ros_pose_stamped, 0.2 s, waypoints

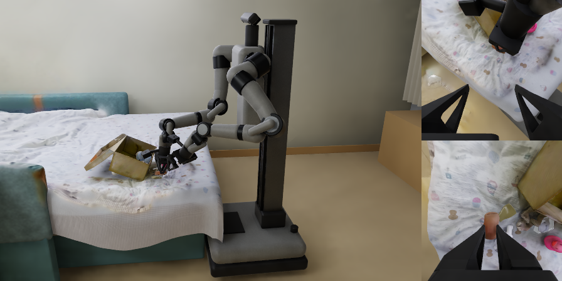R 459 9 283, 17 4 -99, 30 -95 1, 20. L 388 129 364, 42 -45 -79, -73 -68 0, 89. Base. Camera 434 1678 1047, -12 -93 -34, -99 13 0
right_pose: {position: {x: 0.4589, y: 0.0091, z: 0.2833}, orientation: {x: -0.985, y: -0.151, z: -0.086, w: 0.006}}
right_gripper: {position: 0.0199}
left_pose: {position: {x: 0.3877, y: 0.1292, z: 0.3635}, orientation: {x: 0.868, y: -0.377, z: 0.296, w: 0.131}}
left_gripper: {position: 0.0891}
base: {forward: 0.0000, left: 0.0000, turn_left: 0.000}

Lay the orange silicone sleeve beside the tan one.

right_pose: {position: {x: 0.4653, y: 0.0287, z: 0.2897}, orientation: {x: -0.984, y: -0.150, z: -0.091, w: 0.014}}
right_gripper: {position: 0.0147}
left_pose: {position: {x: 0.3873, y: 0.1291, z: 0.3638}, orientation: {x: 0.870, y: -0.373, z: 0.294, w: 0.132}}
base: {forward: 0.0000, left: 0.0000, turn_left: 0.001}
